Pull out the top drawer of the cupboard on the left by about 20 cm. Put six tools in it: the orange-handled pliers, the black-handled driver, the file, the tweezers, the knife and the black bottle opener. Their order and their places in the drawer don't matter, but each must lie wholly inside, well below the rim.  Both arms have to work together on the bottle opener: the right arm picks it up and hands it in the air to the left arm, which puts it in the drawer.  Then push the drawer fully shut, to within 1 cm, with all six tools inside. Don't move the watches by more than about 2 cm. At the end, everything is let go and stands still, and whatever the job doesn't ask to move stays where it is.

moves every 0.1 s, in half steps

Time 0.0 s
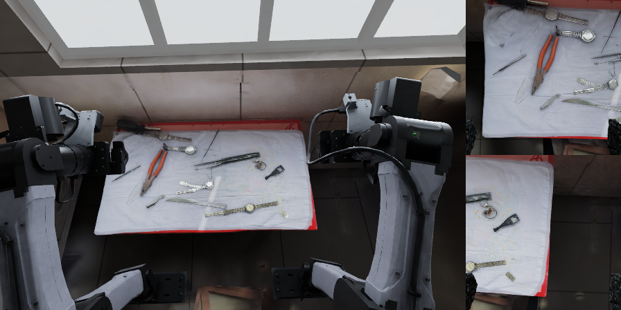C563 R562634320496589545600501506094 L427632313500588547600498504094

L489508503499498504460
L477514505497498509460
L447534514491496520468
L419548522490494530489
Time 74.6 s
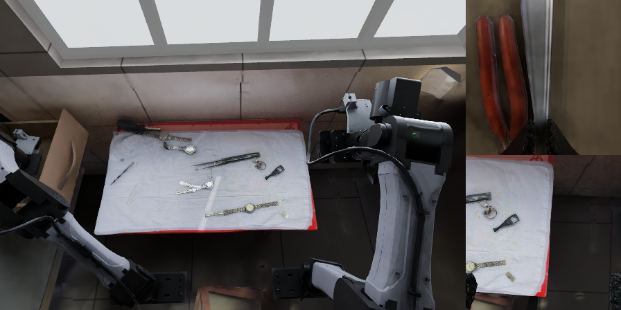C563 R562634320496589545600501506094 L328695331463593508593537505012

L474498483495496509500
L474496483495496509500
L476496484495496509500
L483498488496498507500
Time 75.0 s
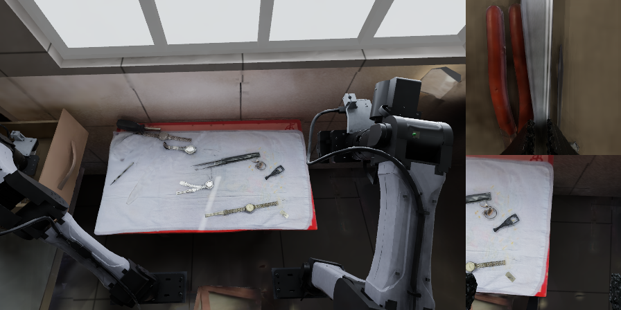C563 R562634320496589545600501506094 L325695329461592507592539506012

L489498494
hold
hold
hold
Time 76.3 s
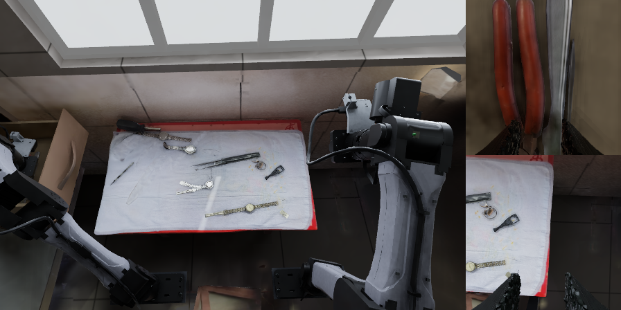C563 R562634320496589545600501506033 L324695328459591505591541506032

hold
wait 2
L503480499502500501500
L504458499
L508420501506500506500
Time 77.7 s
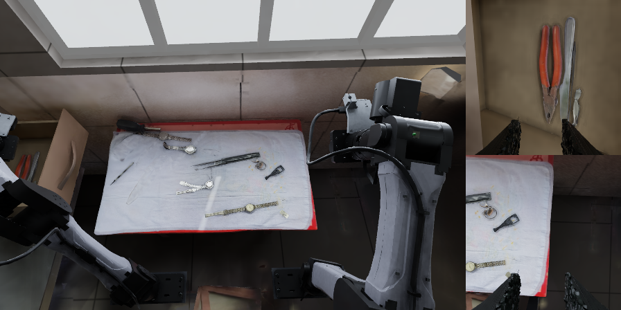C563 R562634320496589545600501506033 L336660330455588514589545507032

L692440492516512446500
L704460494514514437500
L712472490514512431500
L714480491514512431500
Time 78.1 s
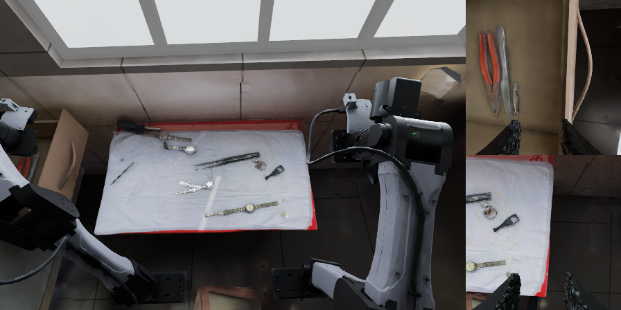C563 R562634320496589545600501506033 L357656330475595520597525503032

L716482491516512432500
R495508503499506502500 L716480496520512433500
R488518504499510502500 L713478501524512434500
R472546510498528506500 L708482508522510434500
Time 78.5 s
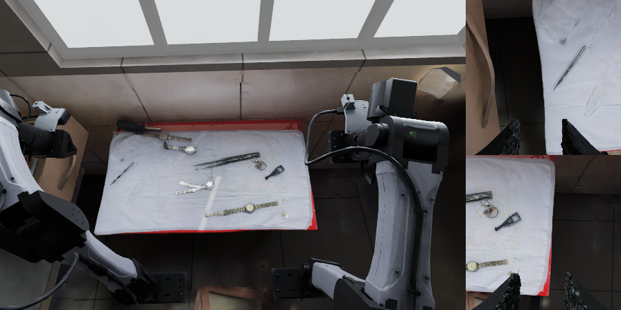C563 R560636320496590543600503504033 L389658330508597524600493495032

R460566518498544506500 L704486515520508433500
R444588528501568509500 L701492524518508432500
R438600541503588509500 L697494529518506434500
R436612548504602512500 L692492532518506434500
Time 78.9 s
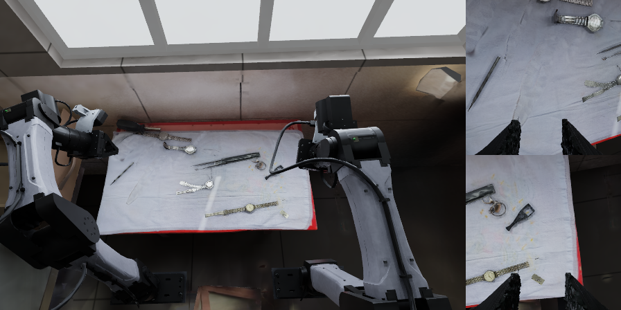C563 R547653320501594535598506481033 L417663333536590524593466489032

R437616557506612513500 L689488533519504435500
R438626560506614513500 L683484531521502437500
R437632557506614513500 L679482532523502438500
R450630549510598509500 L654474530523500444500
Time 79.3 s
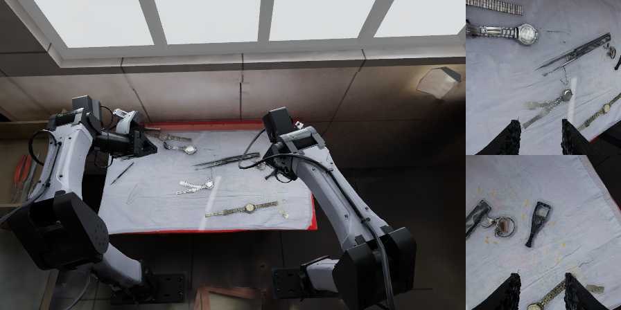C563 R534675326511596527579508439033 L443669337557579524582445485032

R463630541510584508500 L630468528523500449500
R484612528511560504500 L592460522522498459500
R494594523512540502500 L567456514520500466500
R502554520511524499500 L544450506517500474500
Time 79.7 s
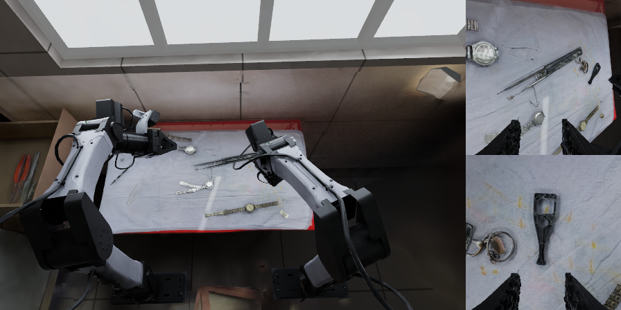C563 R530692329515596524559511420033 L454670341566569528574435483032

R503526516509514497500 L532452498513502479500
R504510512508510496500 L527456490512502483500
R509508505504506493500 L526460485509504484500
R511510499501504492500 L527460483509504486500
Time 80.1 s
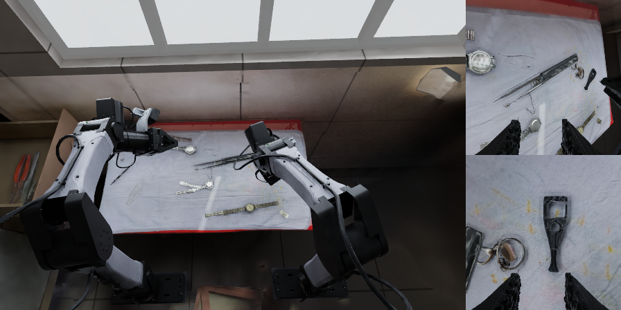C563 R529693331514595528555515418033 L455669342568567530573434483032

R512510496499504491500 L527460483509504486500
R510512495498502493500 L524464485508504488500
R508510494497502495500 L516476490506504489500
R506506496 L509490497501502492500
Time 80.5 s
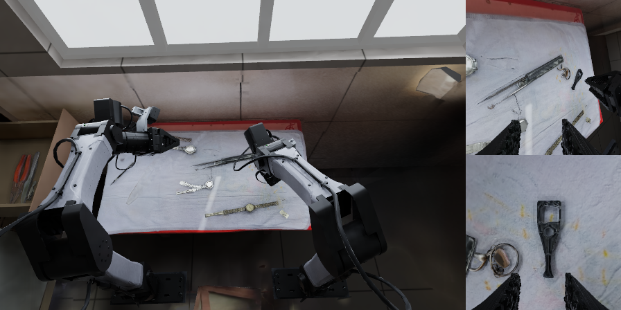C563 R530694330518595527555513417033 L458664340571562532570432479032

L503502499
L500506500
L498508499
L497508501
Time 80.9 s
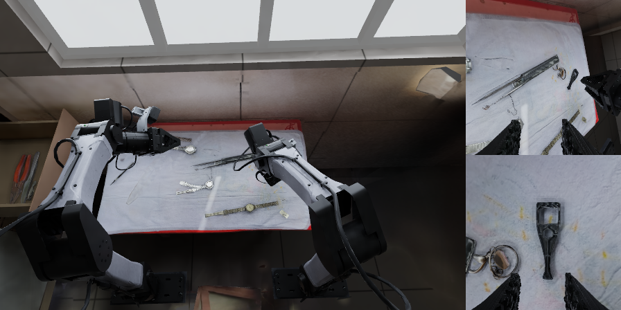C563 R531694330518594527555513417033 L459664340573561532568430479032

L497506501
L497506501
L497506501
L497506501
L497506501
L497506501
L497506501
L497506501
L497506501
L497504501
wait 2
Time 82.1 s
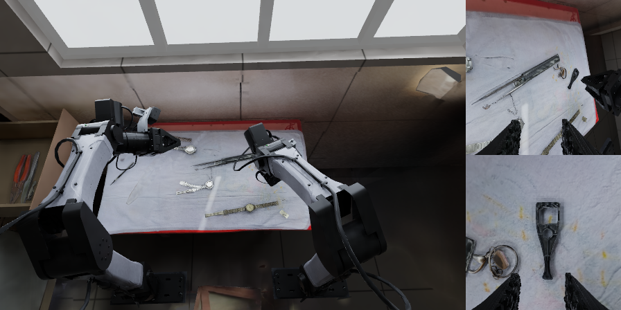C563 R531695330518594527555513417033 L459664340573561531568430479032

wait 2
R496520501494498498500
R491536501489498496500
R489542503486498498500
R489534509490498499500
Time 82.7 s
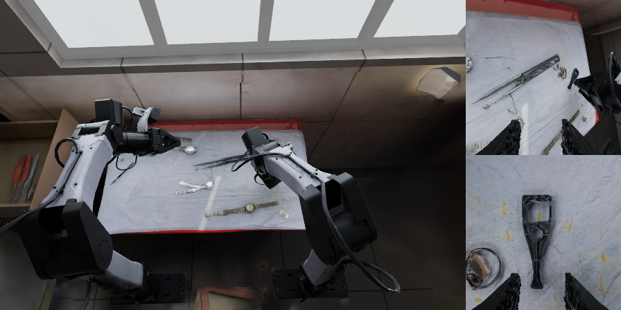C563 R531701329521596520556505417033 L459664340573561531568430479032

R486518516496500501500
R484508522499500504500
R484506522499500504500
R487506519
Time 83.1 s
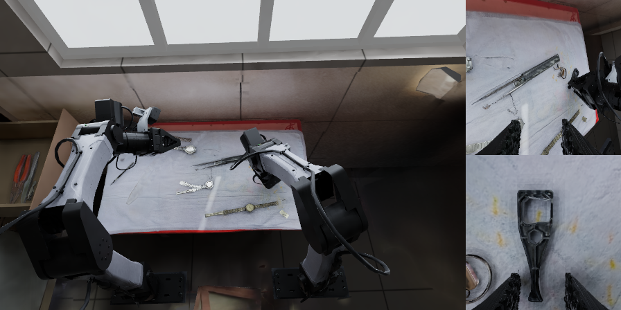C563 R530705329523596516556501417033 L459664340573561531568430479032

R487504519499500504500
R488504517
R489510515
R492510512
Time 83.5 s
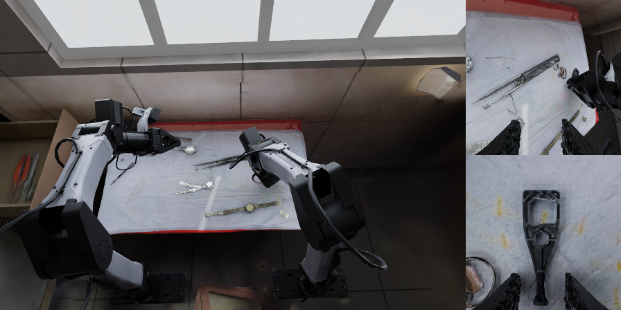C563 R530706330523596516556501417033 L459664340572561531568430479032

R492508512
R492510510
R493510508
R493510508
R493510508
R493510508
R493510508
R493510508499500504495
R493510508499500504495
R493510508499500504490
R491510510501500504490
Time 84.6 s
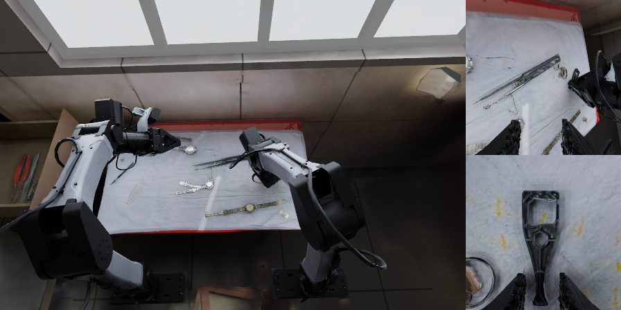C563 R530706330523596516556500417026 L458664340572562531568430479032

R491508508501500504490
R492508506501500504490
R494508506499500504491
R494508504499500504493
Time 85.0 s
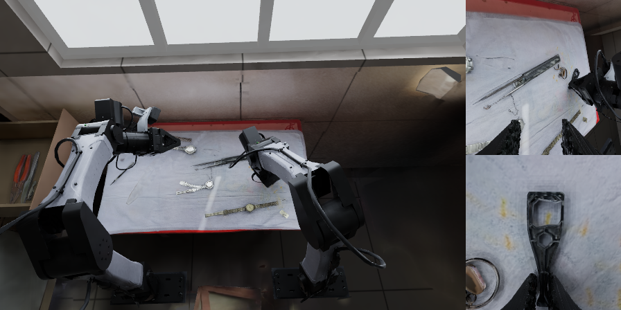C563 R530706331523596516556501417009 L458664340572562531568430479032

R495508503499500504494
R496508501499500504495
R494508500499500504495
R494508500499500502495
R496508501499500502495
R496510501499500504505
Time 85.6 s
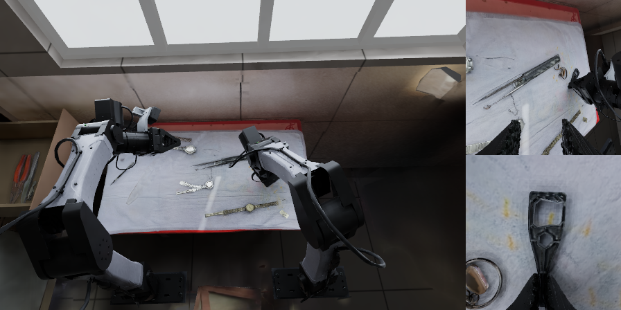C563 R530706331523596517556501417007 L458664340572562531568430479032

R496508501
R496508501
R496508501
R496508501
R496508501
R496508501
R496508501
R491490497
R485470493
R460436493507488511500
R435404493515478518500
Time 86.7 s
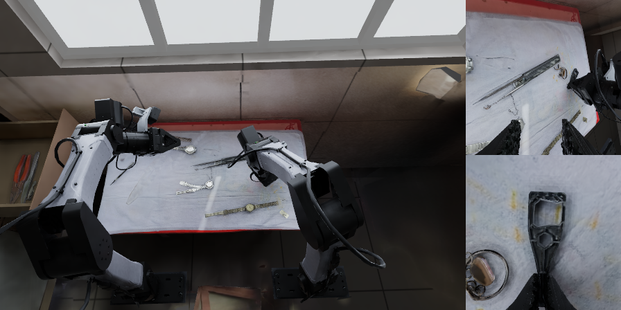C563 R526705331520596518558503418007 L458664340572562531568430479032

R410394498527462528500
R399392507537450535500
R393410513542442539500
R392432515544438540500
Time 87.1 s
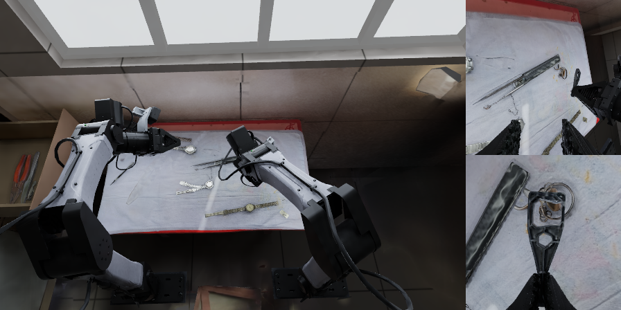C563 R514693330502595532570521432007 L458664340572562531568430479032

R384438519547436543500
R378428525552434547500
R372416531556432548500
R367406534559432551500
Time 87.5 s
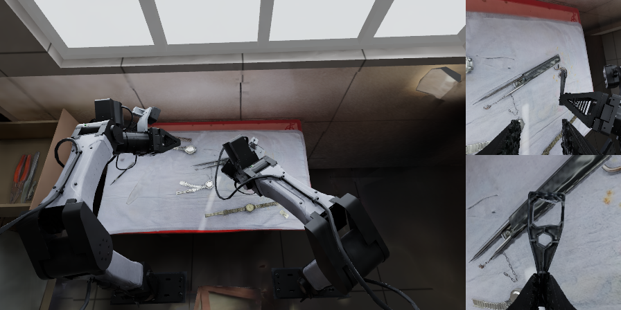C563 R497691331471585544581546463007 L458664340572562531568430479032

R364402529560432554500
R362402522562430554500
R366404517561432552500
R372410512559434551500
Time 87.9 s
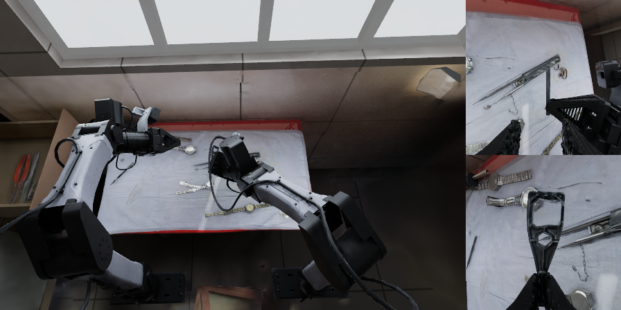C563 R480685334441566546574568498007 L458664340572562531568430479032

R394424507549446542500
R417430502543456535500
R445434501534470526500
R464440501527480520500
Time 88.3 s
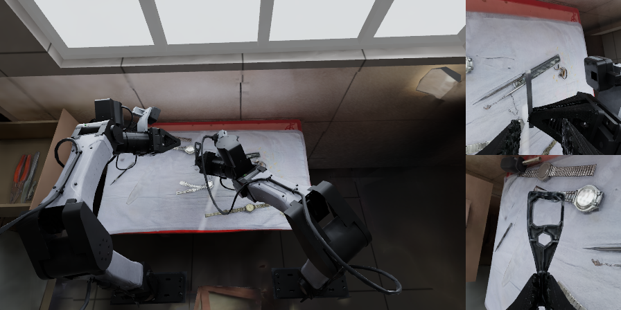C563 R470682334426553542564575518007 L458664340572562531568430479032

R477448501521486513500
R483456501517490512500
R485462499516492509500
R487462502516492509500
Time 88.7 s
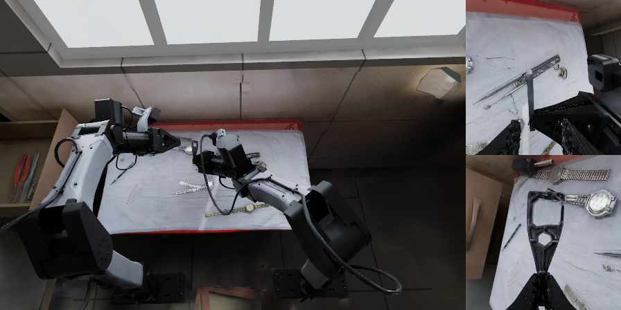C563 R468679335423548541560576524007 L458664340572562531568430479032

R489468501513494506500
R494474500509496505500
R496482499505498504500
R498484499
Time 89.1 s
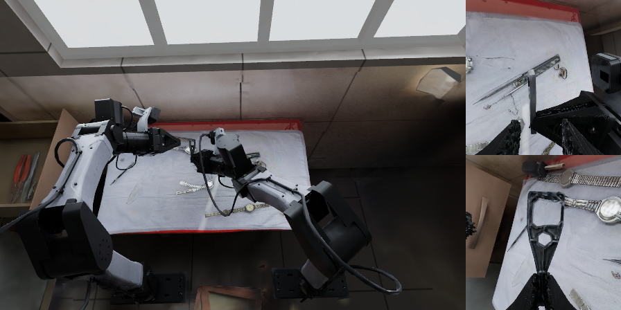C563 R467678335421545541558577528007 L458664340572562531568430479032

R500488500
R503490499
R503490499
R503490499
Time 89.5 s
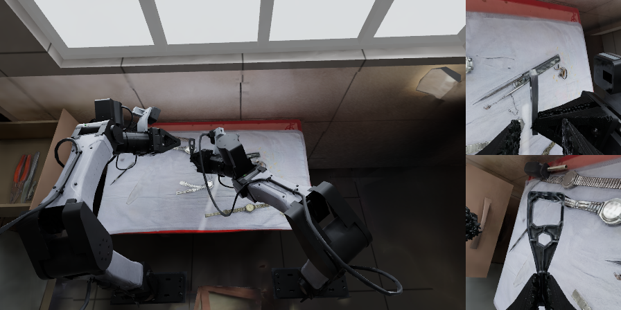C563 R467676335420544542557577529007 L458664340572562531568430479032

R503494499
hold
R502504501
R502506501
R502504501
R502504501
R500504500
R500504500
R500504500
R500504500
R502504501
R502504501 L511510506497502503500
R500504500 L520522511494506504500
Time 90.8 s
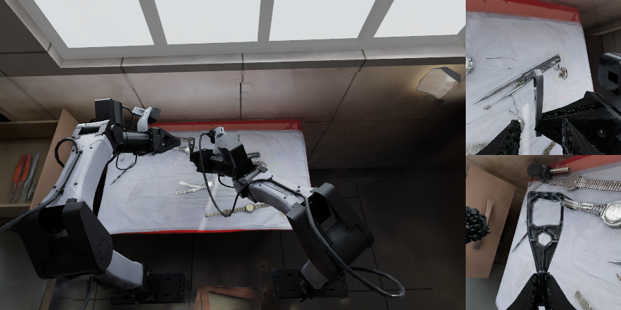C563 R467675335420543542557577529007 L458664340572562531569430479032

R500504500 L528534516491508508500
R500504500 L534540518489508509500
R500504500 L535538514489508509500
R500504500 L532536513491506510500
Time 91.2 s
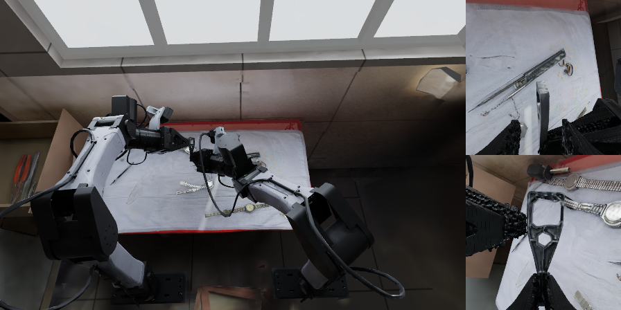C563 R467675335420543542557577529007 L464671343572566523570432478032

R500504500 L528532511491504508500
R500504500 L526530511491504508500
R500504500 L516520508494502506500
L509510505494500504500
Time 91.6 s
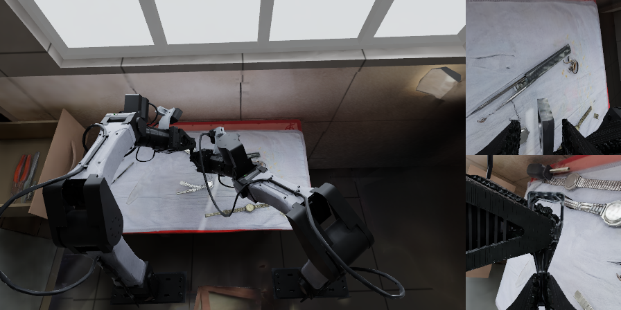C563 R467675334420544542557577529007 L468675344570569519571433478032

hold
hold
hold
L501504498
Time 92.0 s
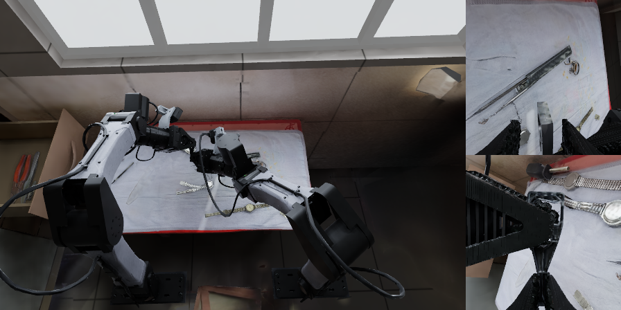C563 R467676334420544542557577529007 L468675345570569519572434478032

L503504499
hold
hold
hold
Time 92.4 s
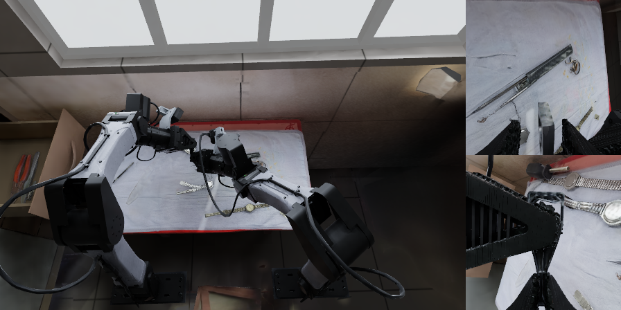C563 R467676334420544542557577529007 L468675345569570518572434480032

hold
hold
L498500499502500501494
L498500499502500501494
L500500500502500501488
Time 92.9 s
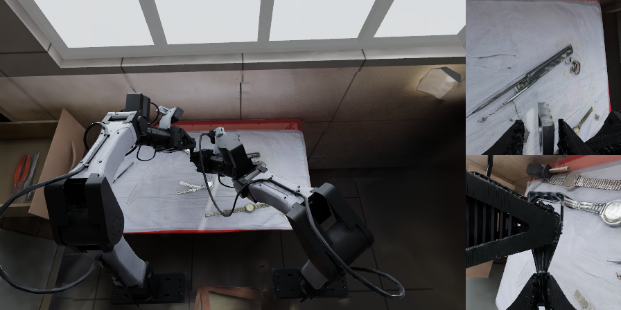C563 R467676334420544542557577529007 L468675345569570518572434480025

L500500500500500500488
L500500500503500499488
L501500498503500499491
L499500497500500500492
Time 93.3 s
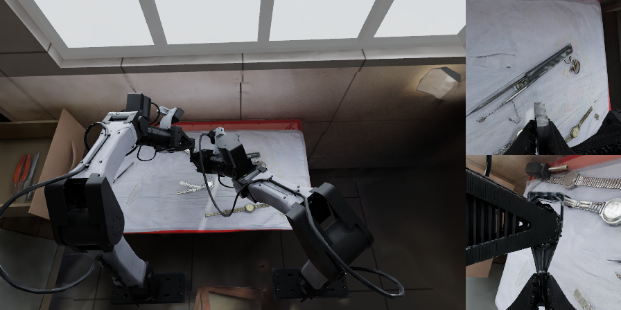C563 R467676334421544542558577528007 L468675344569570518572434480009

L496500499500500500495
L498500499500500500495
L498500499501500498495
L499500497501500498495
L501500498500500500495
L501500498500500500504
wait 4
R499496502
R499496502
R499496502
R499496502
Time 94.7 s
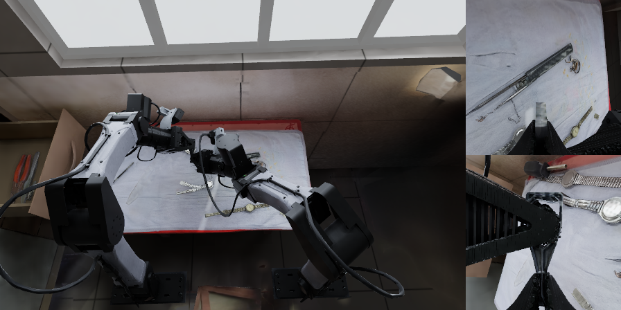C563 R467676334421545541558577528006 L468675344569570518572434480006

R500496500
R498496499
R498496499
R500496500
R499496502
R498496499
R498496499
R500496500
R499496502
R498496499
R498496499
hold
R499496502
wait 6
R500498500502500501540
R500498500502500501540
R501504498501500498527
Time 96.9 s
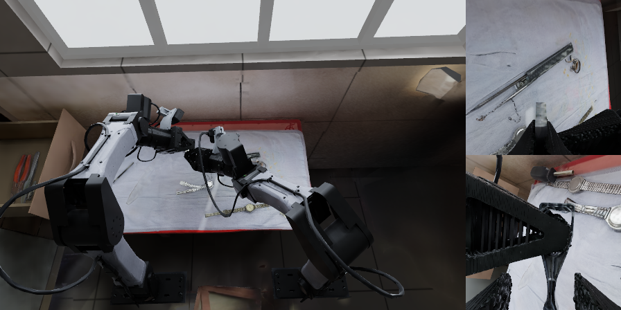C563 R466674335419541542556577530046 L468675344569570518572434480006

R506512496
R506514496496502494500
R506514496496502494500
R506514496496502494500
R508514496496502494500
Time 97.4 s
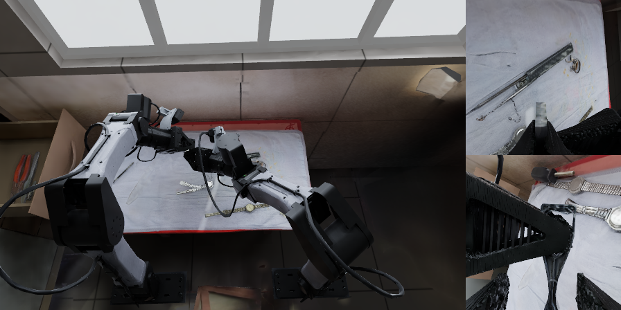C563 R466674335419542542556577530049 L468675344569570518572434480006

R523504489496502494500
R540494480
R574470468498502493500 L484484497
R601446462499502489500 L468468494
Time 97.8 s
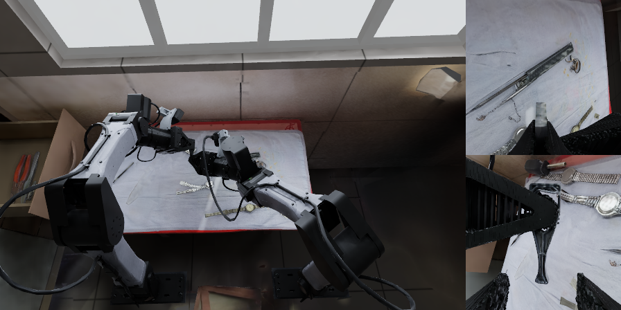C563 R472673331421545542559576528049 L468675344569570517572433481006

R628432469499506478500 L429446487503498505500
R639438468497506465500 L396428483504498512500
R646456466489506452500 L368428473504498525500
R648460467485506444500 L354442462503498537500
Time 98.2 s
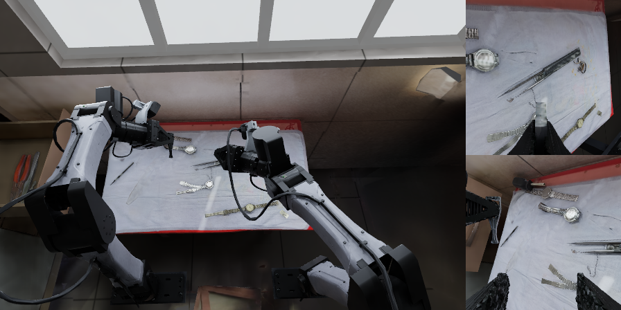C563 R494659330431553549570566527049 L451665344564573524577438484006

R652458466485506442500 L347460454498498544500
R656464461484508440500 L344470448496498549500
R660466456483508437500 L339470451498496552500
R661464454483508437500 L339470453499496554500
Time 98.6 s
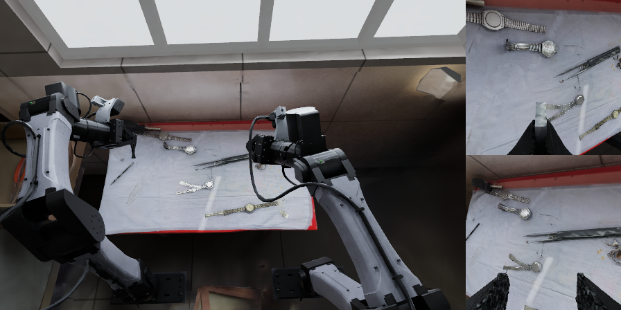C563 R517648329451570552586546520049 L425659340545584530589456488006

R652462453482508439500 L336472454496494556500
R644464453483508444500 L335476458496494558500
R613478457482504454500 L331484463490494556500
R590494464481502462500 L329494469486492554500
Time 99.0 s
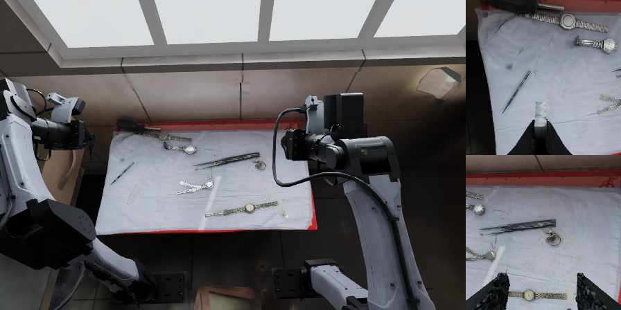C563 R537639326472580554596524514049 L400650335519591536598482495006

R560506471482500473500 L322510477481490553500
R543506478485502480500 L321526481477488549500
R528504484489502488500 L318534484477488549500
R518502489492502493500 L317534486479488550500
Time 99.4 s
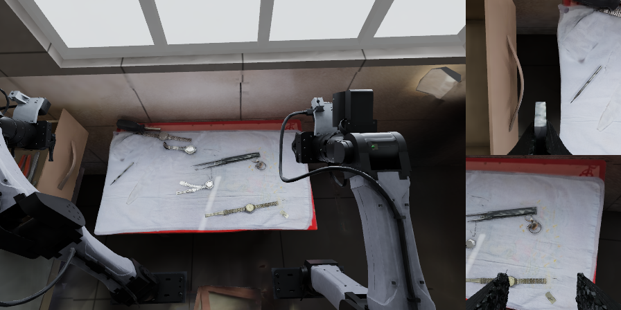C563 R543639324479584550598516513049 L377650334497594533600503503006

R513504494493502496500 L314530489484486554500
R509502497495502496500 L308526495489486559500
R509500497497504497500 L312538503492488556500
R509500499 L314548508492488550500
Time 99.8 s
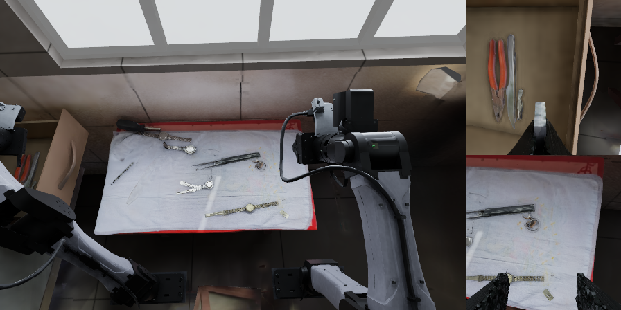C563 R543639323480585549598515514049 L351654331473592527596526510006

R509500499 L342576513493494534500
R506500500 L369596514493498521500
L410612512492502506500
L436620510493504496500
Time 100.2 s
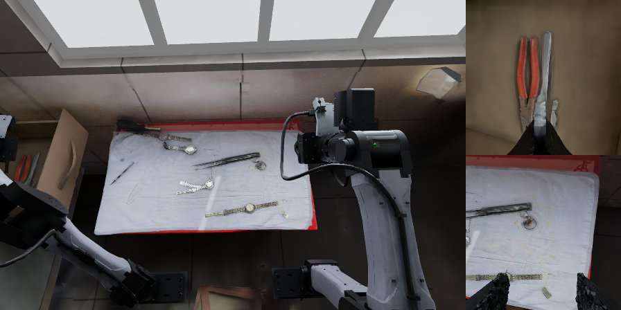C563 R544639323482586548598514512049 L335665331467591524594532511006

L456626511490506486500
L468630508490506480500
L480622510489506477500
L492612504487506477500
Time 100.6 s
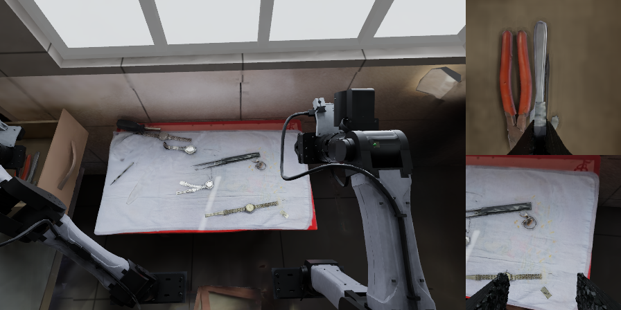C563 R544639323482586548598514512049 L331682332475595520597524509006

L502596501488506479500
L508588496487504483500
L506568494490504486500
L504550495492502491500
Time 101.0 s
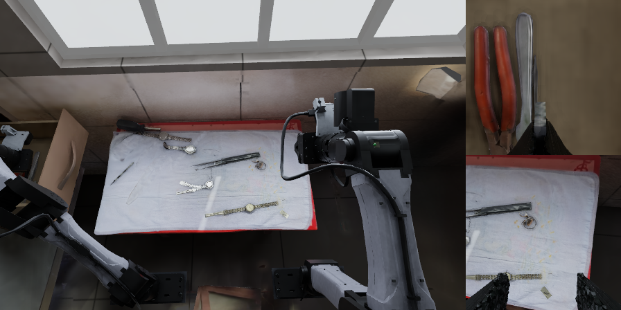C563 R544639323482586548598514512049 L331689332480597517598519508006

L501540498496502494500
L499536497496502494500
L501536496496502494500
L501536496494502494500
L499534497496502494500
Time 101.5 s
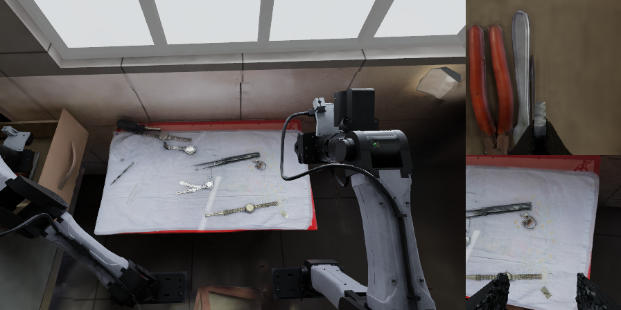C563 R544639323482586548598514512049 L331691332481597516598518507006

L499530497497502497500
L501514496
hold
L498492499
